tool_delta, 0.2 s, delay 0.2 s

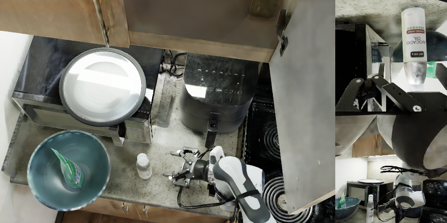R 1 1402 383, -89 38 26, -30 -3 -95, 79. Camera 1532, 0 92 39, 100 0 0

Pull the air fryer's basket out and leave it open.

R479486456528531519501
